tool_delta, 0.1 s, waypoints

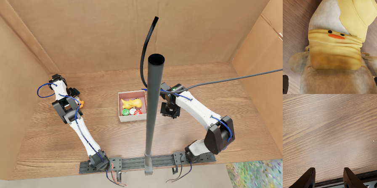R 145 813 388, 0 100 0, 98 0 -22, 32. L -517 940 576, -6 99 10, 66 -4 75, 91. Camera 988, -1 83 55, 100 2 0

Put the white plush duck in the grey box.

R500500500500500500501 L492505510501497501501
